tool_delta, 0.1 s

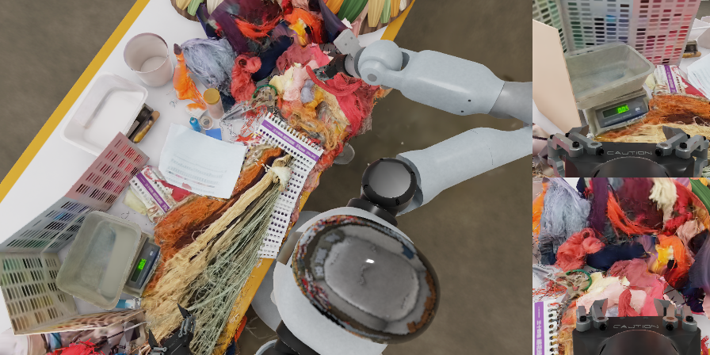R 168 973 582, -31 81 49, 69 -16 70, 66. L -288 1062 -154, -55 58 60, 73 -2 68, 101. Camera 1265, 0 97 23, 100 0 0

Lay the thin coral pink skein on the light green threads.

R500502524495496531499
